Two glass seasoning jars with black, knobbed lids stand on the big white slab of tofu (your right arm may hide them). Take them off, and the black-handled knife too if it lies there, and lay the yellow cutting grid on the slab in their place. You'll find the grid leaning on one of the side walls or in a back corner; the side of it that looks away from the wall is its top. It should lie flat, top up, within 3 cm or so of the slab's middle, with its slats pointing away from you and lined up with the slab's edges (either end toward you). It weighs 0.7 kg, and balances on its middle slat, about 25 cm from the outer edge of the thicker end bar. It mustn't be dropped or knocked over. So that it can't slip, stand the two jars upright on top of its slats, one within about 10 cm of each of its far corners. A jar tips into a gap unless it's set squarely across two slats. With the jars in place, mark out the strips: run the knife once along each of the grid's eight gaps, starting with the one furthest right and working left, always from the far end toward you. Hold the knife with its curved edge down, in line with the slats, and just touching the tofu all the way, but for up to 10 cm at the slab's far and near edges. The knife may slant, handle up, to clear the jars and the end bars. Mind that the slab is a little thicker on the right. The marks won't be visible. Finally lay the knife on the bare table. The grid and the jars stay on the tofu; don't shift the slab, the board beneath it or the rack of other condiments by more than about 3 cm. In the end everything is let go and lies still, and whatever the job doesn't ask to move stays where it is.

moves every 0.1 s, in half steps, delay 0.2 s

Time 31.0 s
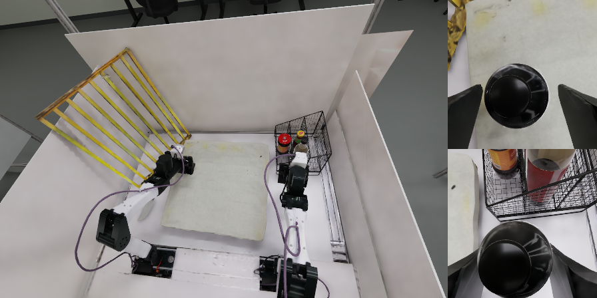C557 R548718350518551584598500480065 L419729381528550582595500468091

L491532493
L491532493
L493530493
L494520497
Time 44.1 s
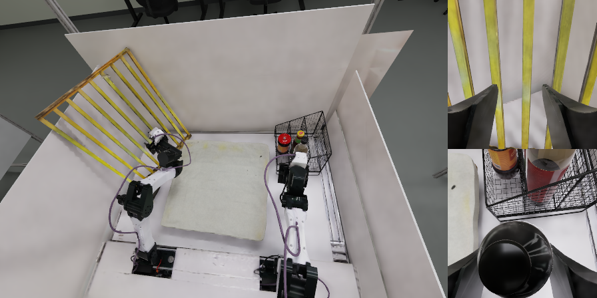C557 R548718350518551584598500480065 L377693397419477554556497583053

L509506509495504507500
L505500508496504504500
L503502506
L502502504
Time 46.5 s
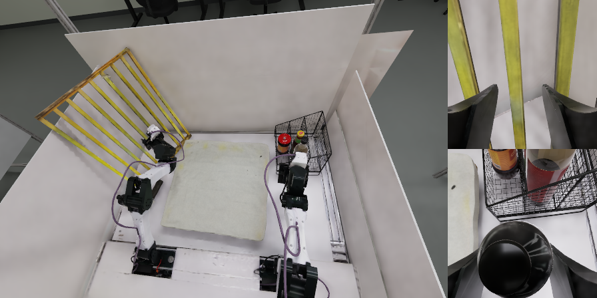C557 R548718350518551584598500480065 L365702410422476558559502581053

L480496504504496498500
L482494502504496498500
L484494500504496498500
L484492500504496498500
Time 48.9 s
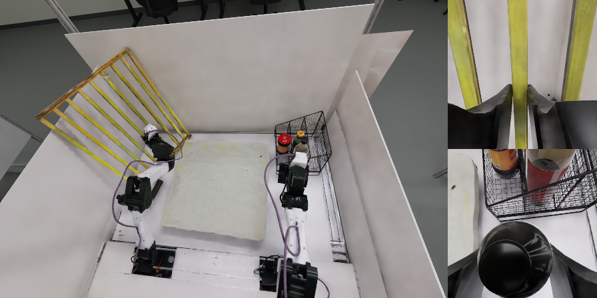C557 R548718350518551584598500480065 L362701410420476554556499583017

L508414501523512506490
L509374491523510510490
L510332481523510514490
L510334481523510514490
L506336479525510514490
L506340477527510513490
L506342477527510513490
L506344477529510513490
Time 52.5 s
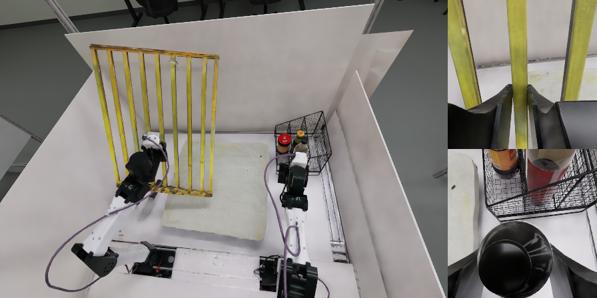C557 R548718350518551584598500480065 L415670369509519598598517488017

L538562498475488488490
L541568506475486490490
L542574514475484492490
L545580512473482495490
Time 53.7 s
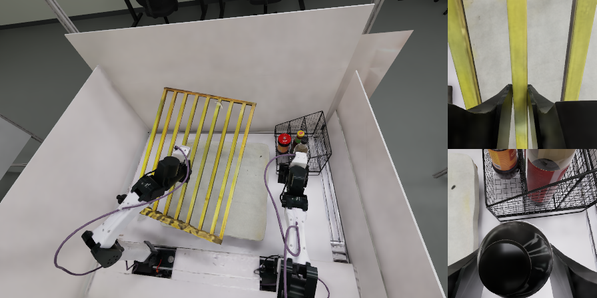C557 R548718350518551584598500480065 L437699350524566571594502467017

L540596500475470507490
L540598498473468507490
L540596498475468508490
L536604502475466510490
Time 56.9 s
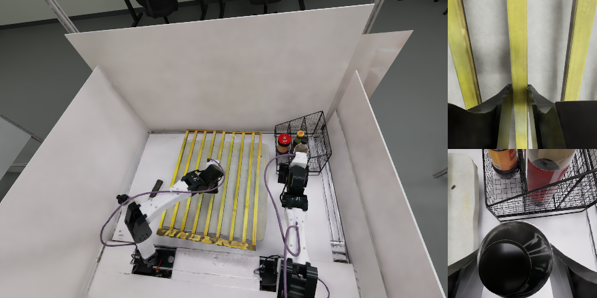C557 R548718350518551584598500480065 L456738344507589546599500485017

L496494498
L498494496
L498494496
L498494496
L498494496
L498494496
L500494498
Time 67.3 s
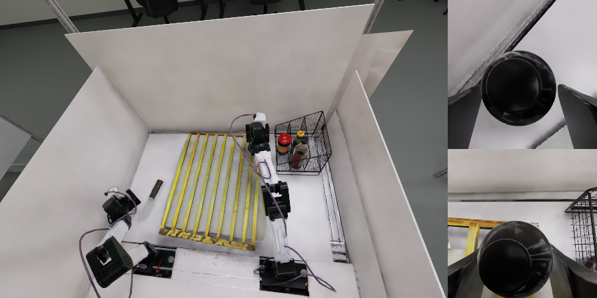C557 R516728415508550586600500491065 L331751335452553570582500557091

R496510496 L494490505
R496510496 L496492504
R496510496 L496492504502500502460
R496510496 L496494504502500502460
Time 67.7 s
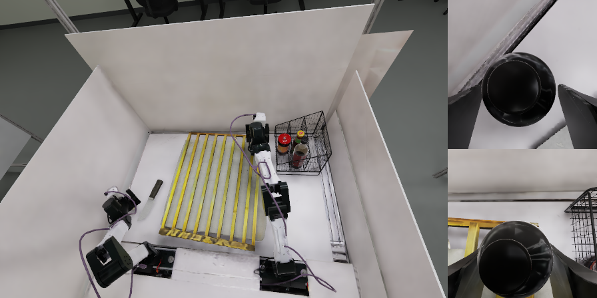C557 R515728415509550586600500490065 L331750335452553570582500557091

R496510496 L496494504502498502460
R496510496 L498494504502498502460
R496510496 L498494504502500500460
R498510496 L496494502502498502460
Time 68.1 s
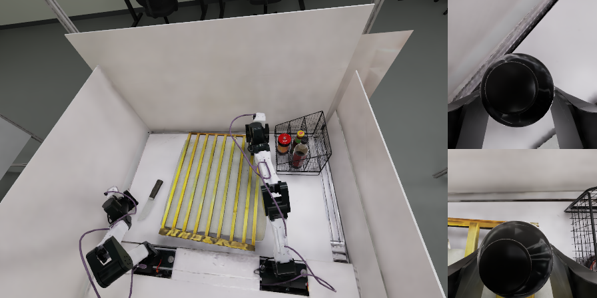C557 R515728414509550586600499490065 L331750335451553570582500557065

R498508496 L496464502502500502490
R498508496 L498434504
R498508496 L498426504502502502490
R500508496 L506416518502508502490
R500508498 L515422527502512502490
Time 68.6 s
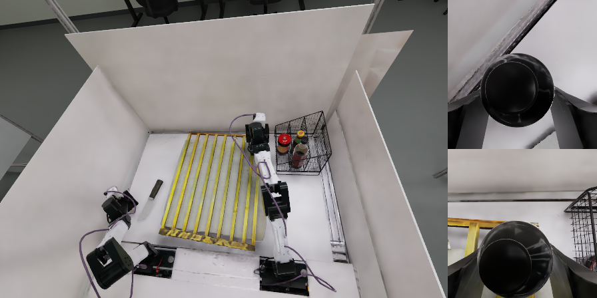C557 R515728414509550586599499490065 L331748335452555568582500557065

R498508498 L533442547496512498490
R500508498 L547456566494512497490
R500508498 L538464561496508498490
R500508498 L536468561498508498490
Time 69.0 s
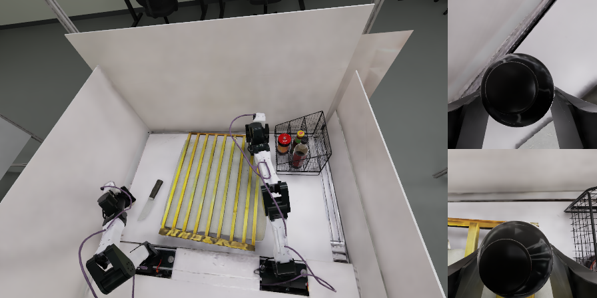C557 R515728414509550586599499490065 L335740340456556570585501552065

R498508498 L538466557500508498490
R500508498 L542458564502510498490
R500508498 L552450577506516497490
R500508498 L554450577506516499490
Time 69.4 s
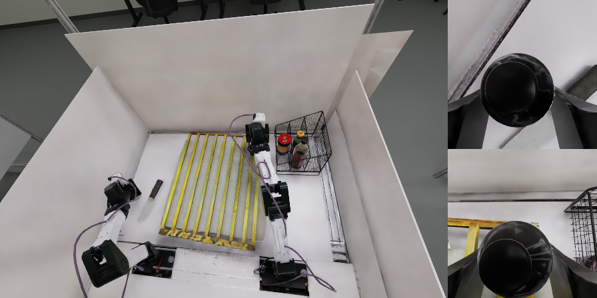C557 R515728414509550586599499490065 L342739349463561570589501546065

R500506498 L551454573504516500490
R500506498 L553456573504516500490
R500506498 L555456573502516498490
R500506498 L553454571504516500490
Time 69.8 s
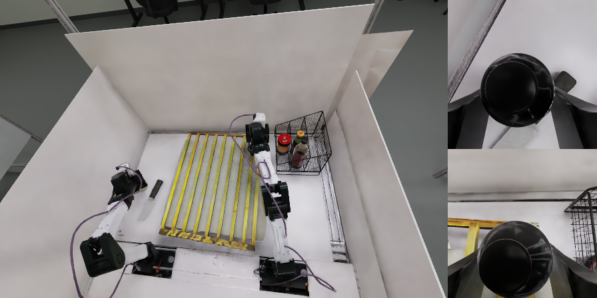C557 R515728414509550586599499490065 L351736360471562573593500537065

R500506498 L555454573504516500490
R500506498 L557454573504516500490
R498506498 L557456571504516498490
R498506498 L559456573504516498490
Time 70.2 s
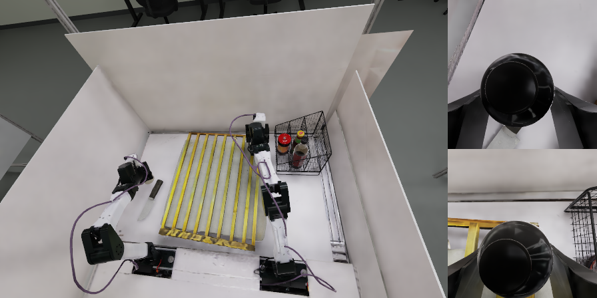C557 R515728414509550586599500490065 L360733370478563574596500528065

R498506498 L561456570504516498490
R500506498 L563456568504518498490
R500506498 L567458568506520497490
R500506498 L569458568506522497490
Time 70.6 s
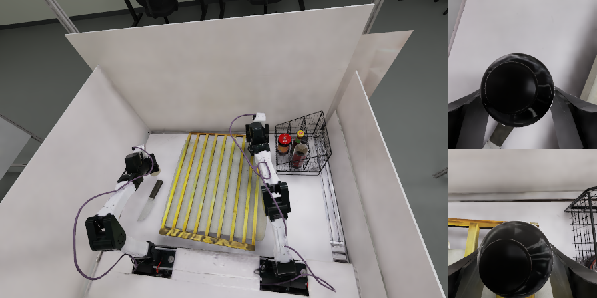C557 R515728414509550586599500490065 L370731381485564575598500519065

R500506498 L569458566506522497490
R500506498 L571456567506524497490
R500506498 L573454567506526497490
R500506498 L573454565506528497490
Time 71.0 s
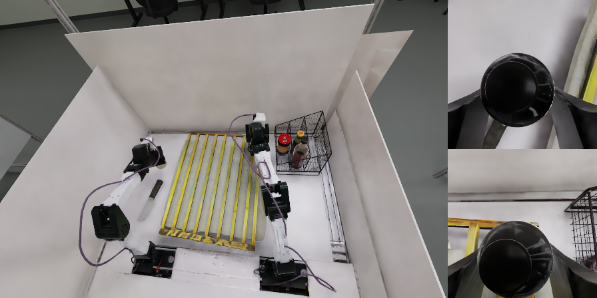C557 R515728414509550586599500490065 L379729391492565576599499511065

R500504498 L575454565506528499490
R500504498 L575456565508528499490
R500504498 L572458561508526501490
R500504498 L572458561510524501490
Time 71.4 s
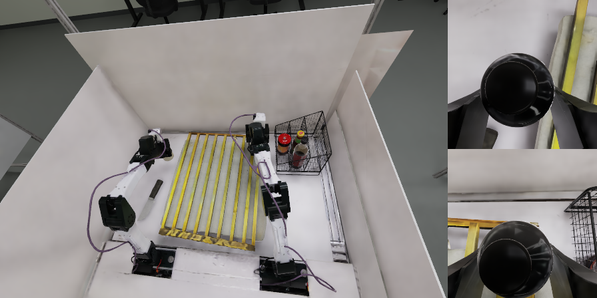C557 R515728414509550586599500490065 L389726401501564577600499500065

R500504498 L572458563510524501490
R500504498 L570456563512522499490
R500504498 L573458565514520499490
R500504498 L568462562514518499490
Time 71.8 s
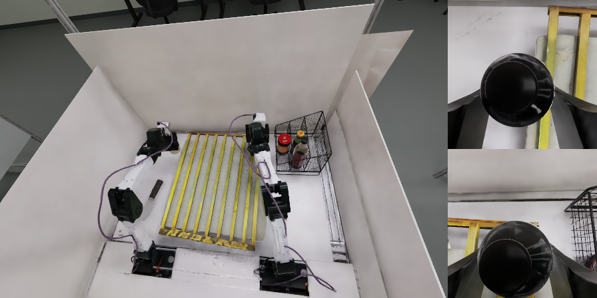C557 R515728414509550586599500490065 L399725412507562578600499491065

R498504498 L564464558514518499490
R498504498 L548466542512514499490
L541468532512512499490
L535468527512510499490
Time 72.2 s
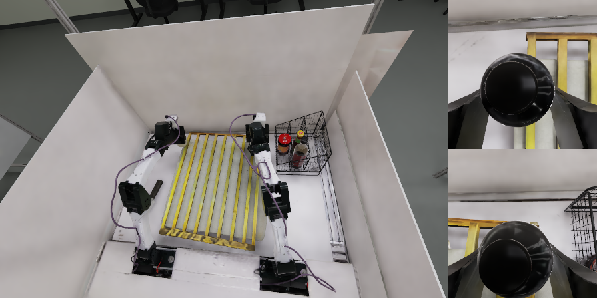C557 R515728414509550586599500490065 L408725421512560579599499485065

L535464531514510497490
L535462531516510496490
L531462525514510497490
L528460521514510499490
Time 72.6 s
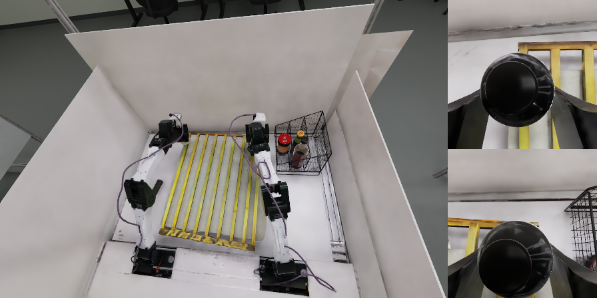C557 R515728414509550586599500490065 L411727425514559580599500483065

L528456521514510499490
L528454519514510499490
L528456519514508497490
L526458516514508497490
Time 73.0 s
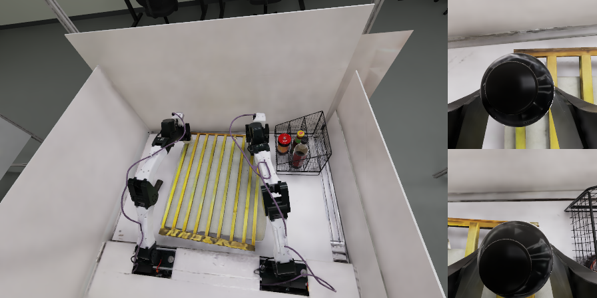C557 R515728414509550586599500490065 L413728428515557581598500482065

L521458510512508497490
L517458506512508497490
L515454507512506497490
L515452507512506497490
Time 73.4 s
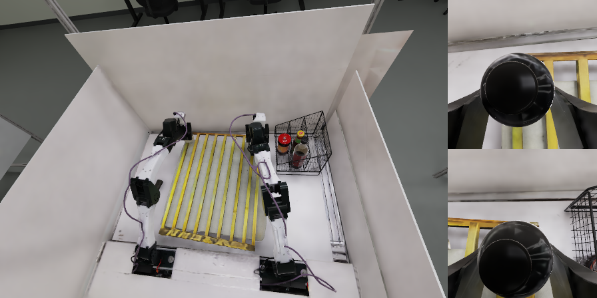C557 R515728414509550586599500490065 L414728429515557581598500481065

L515452507512506497490
L513454507512506497490
L511464505510506499490
L506478501506504499490
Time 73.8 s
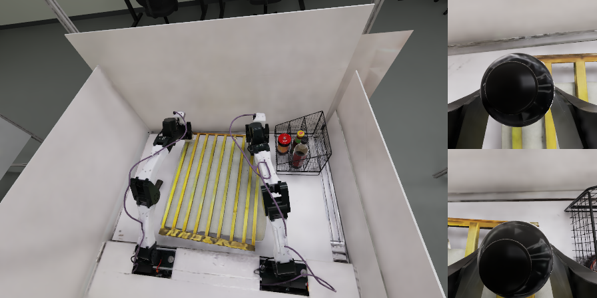C557 R515728414509550586599500490065 L415725429517555582598500480065

L502482502
L500482502
L498482502
L498482502
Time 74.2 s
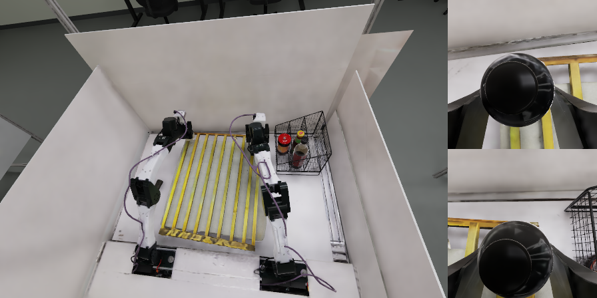C557 R515728414509550586599500490065 L416725429518555582598500478065

L498482502
L498484500
L498486500
L498486500
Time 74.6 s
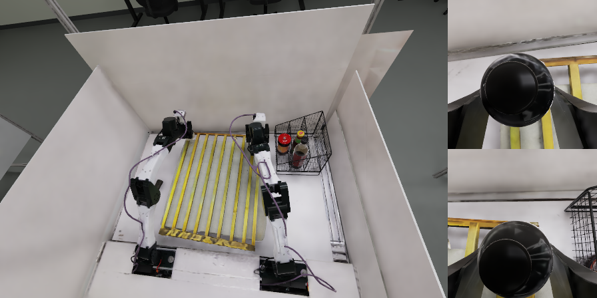C557 R515728414509550586599500490065 L416725429519554582598500478065

L498488500
L498488498
L498488500
L498488498
L498488498
L498490498
L498492498
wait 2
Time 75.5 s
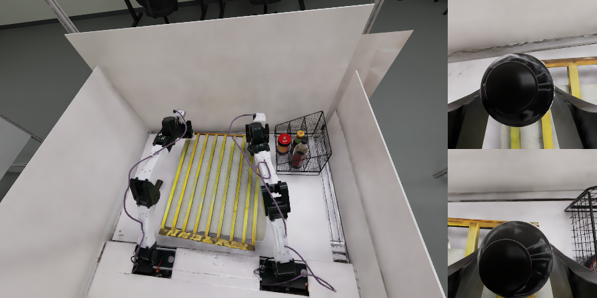C557 R515728414509550586599500490065 L416723430519553583598500478065

L500508500
L500512500
L500512500
L506502497502498500490
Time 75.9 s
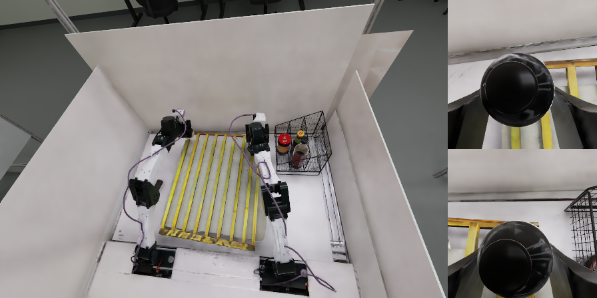C557 R515728414509550586599500490065 L416721430519552583598500478065

L514494497508498499490
L517510492506498499490
L519526490502500500490
L515538492
L508536497
L502540496494498501490
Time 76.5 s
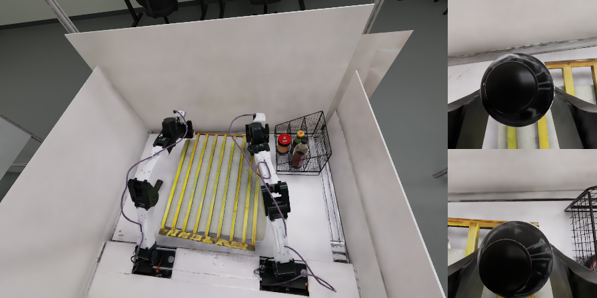C557 R515728414509550586599500490065 L419722429520549585597500477065

L500532496
L500532498
L500540496494498501490
L499544494492498501490
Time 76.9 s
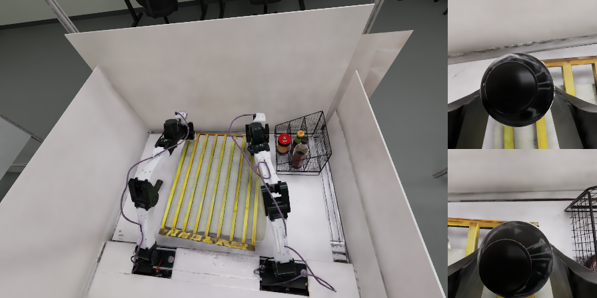C557 R515728414509550586599500490065 L419724429520549585597500477065

L497544494492498501490
L497546494492498501490
L497542494492498501490
L497540494492498501490
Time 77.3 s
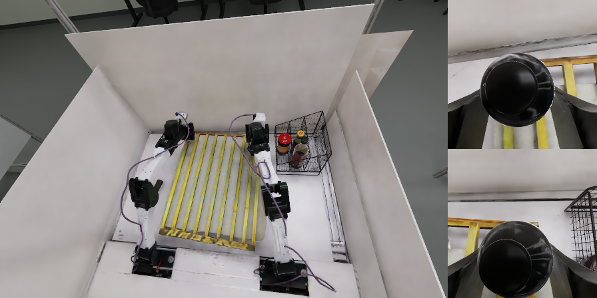C557 R515728414509550586599500490065 L419726428520550584597500477065

L497534494494498501490
L497534494494498501490
L497534494494498501490
L497530494494498501490
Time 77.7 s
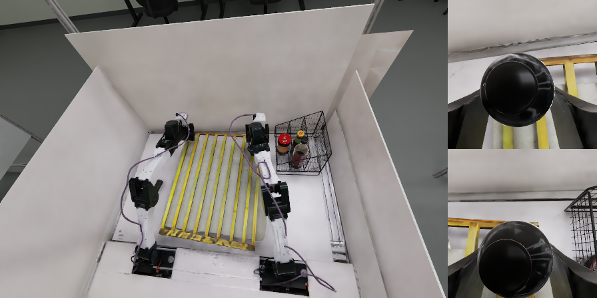C557 R515728414509550586599500490065 L419727428520550584597500477065

L498524496
L498516498
L500508500
L500508500
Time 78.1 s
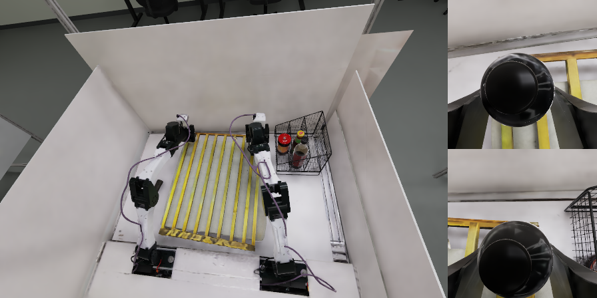C557 R515728414509550586599500490065 L419730428519552583597500478065

L500508498
L500508498
L500508498
L500508498
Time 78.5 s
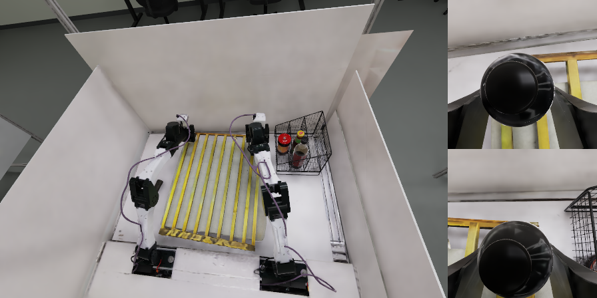C557 R515728414509550586599500490065 L419730428519551584598500478065

L500508498
L500508498
L500508498
L500508498
R500502500500500500524 L500508498496500500514
R500502500500500500524 L500508498496500500514
R500502500500500500523 L500506498496500500513
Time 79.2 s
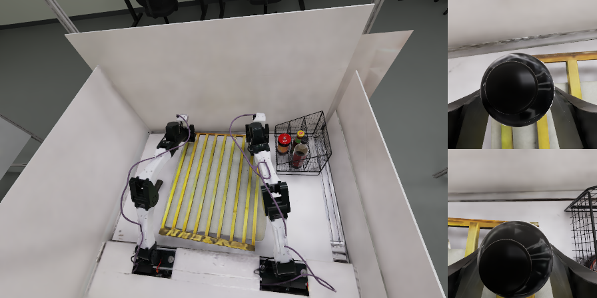C557 R515728414509550586599500490065 L419730428519551584598500478065

R512466521514504501500 L500508496
R530438537524510502500 L500508496
R530436537526510501500 L500508496
R526436538524508502500 L500508496
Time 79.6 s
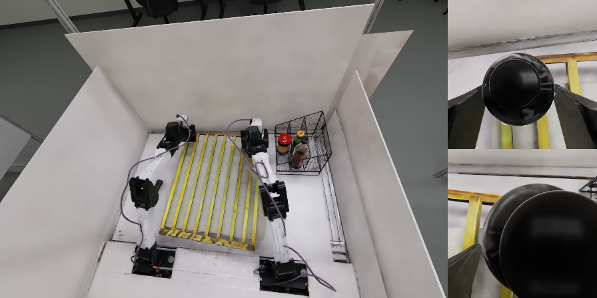C557 R511737409506560580600498494088 L419730428519551584598500478078

R521414528528508501500 L500508496
R516396517530508501500 L500506498
R507414487520506500500 L500508500
R500424464514504501500 L500508500
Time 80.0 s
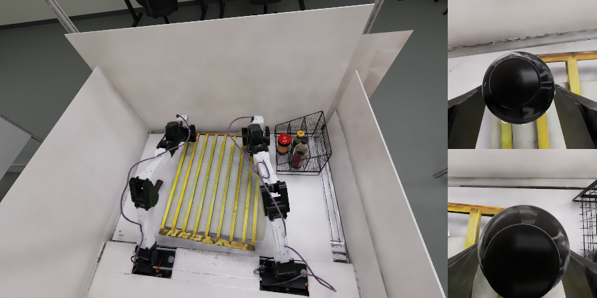C557 R514732413507554584600499492088 L419730428519552583598500478078

R497430448508504501500 L500508500
R497438448506504501500 L500510500
R498450456 L500510500
R497470464 L500510500
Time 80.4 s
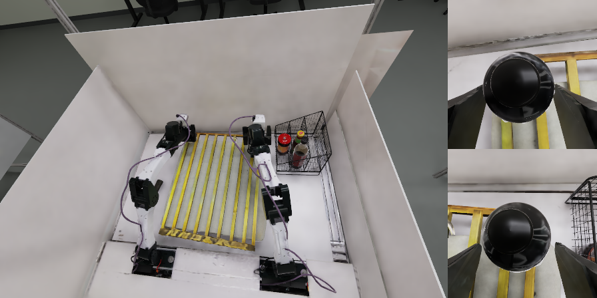C557 R515725408507551585600500491088 L418729428519552583598500478078

R493480467 L500510500
R491480471500502498500 L500510500
R491474469 L500510500
R491466469 L500510500
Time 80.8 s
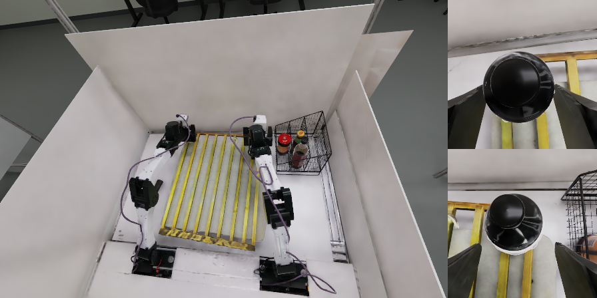C557 R515724405508552585600500491088 L418729428519552583598500478078

R491464465 L500510500
R492466463 L500510500
R493476467 L500510500
R493484471 L500508500
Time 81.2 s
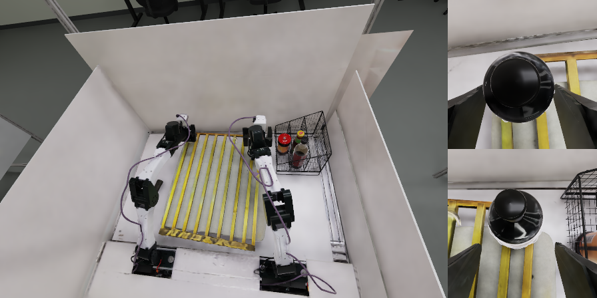C557 R514720404508551586600500491088 L418729428519552583598500478078

R494490477 L500508500
R494492478 L500508500
R494492478 L500508500
R494492478 L500506500
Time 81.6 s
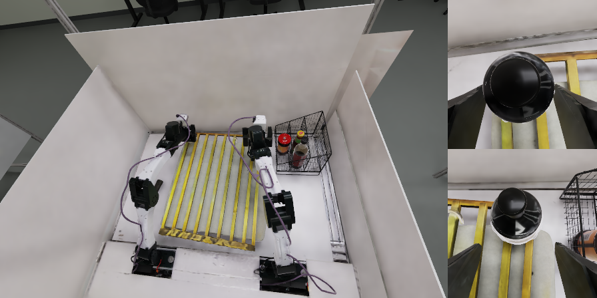C557 R514719403508550586600500491088 L418730428519552583598500478078

R494490480
R497488488
R499492494
hold
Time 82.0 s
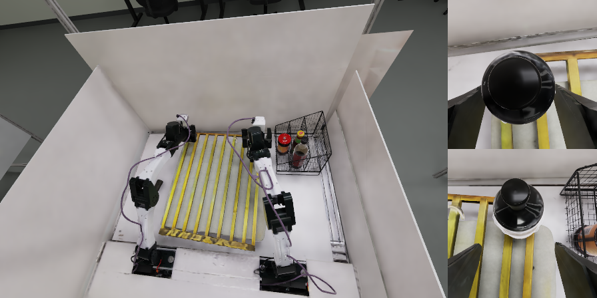C557 R513718400508551586600499491088 L419730428519553583598500478078

R502508500
R502508502
R500506502
R500506502
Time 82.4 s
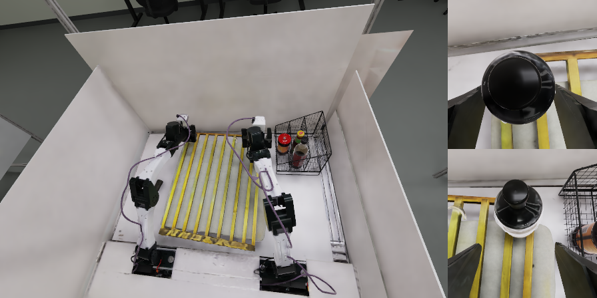C557 R513718400509551586599499490088 L419730428519553583598500478078

R500506502
R500506502
R500506502
R500506502
R500506502
R500504502 L500502500500500500511
R500504502 L500502500500500500511
R500504502 L500502500500500500508
R500504502
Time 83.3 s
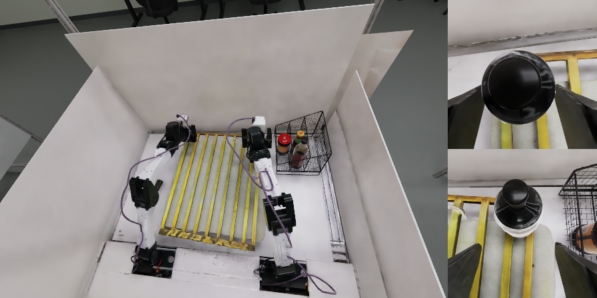C557 R513718400509551586599499490088 L418730428519553583598500478088

R500504502
R500504502
R500504502 L493472475504500500500
R500504502 L489444449506500499500
R500504502 L482428421502500502500
R498504502 L484382417508502501500
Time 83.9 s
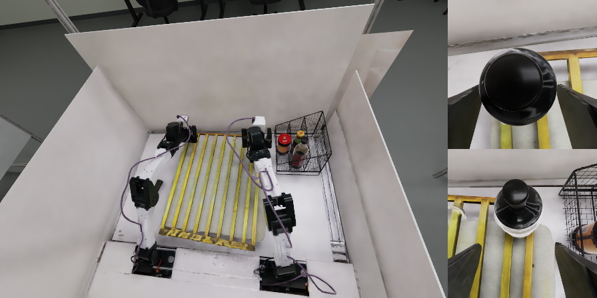C557 R513718400509551586599499490088 L418736424518557580598500478088

R498504502 L491364447516502498500
R498504502 L493386452512502501500
L491430449496504504500
L485466433479508508500
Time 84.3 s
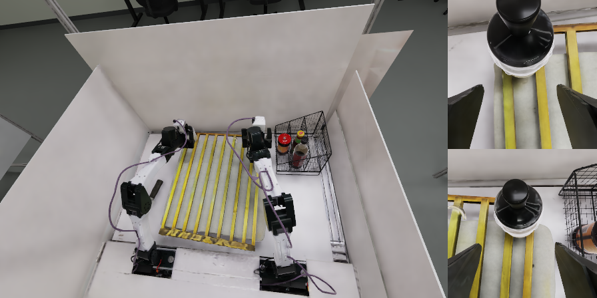C557 R513718400509551586599499490088 L415724416519554582598500478088

L466480419467510511496
R500496500 L449472411465512511500
R500496500 L444450417473512509500
R500496500 L432442422475510508493
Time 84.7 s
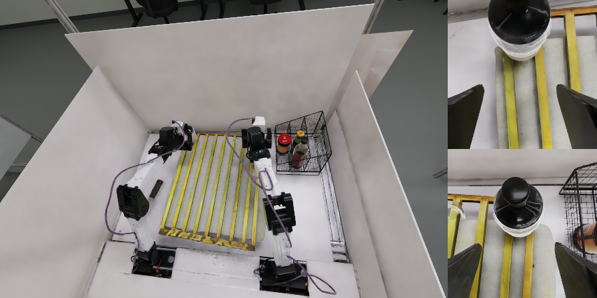C557 R513719400509551585599499490088 L413729407518567572597500476085

R500496500 L430444422477510508493
R500496500 L440452421475510508494
R500496500 L440466415473512509493
R500496500 L439470413471512509493
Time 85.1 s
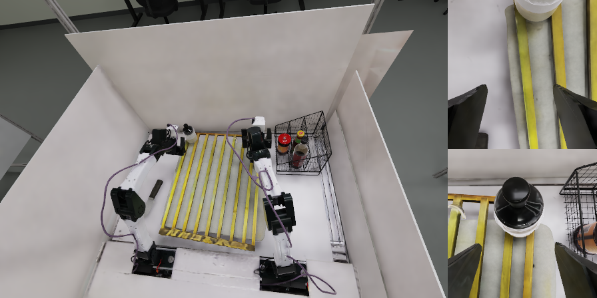C557 R513719400509551585600499490088 L403729398516578561597501474078

R500496500 L440470417473512509495
R500496500 L438470416471510509493
L438474416469510509493
L440474417471510509495
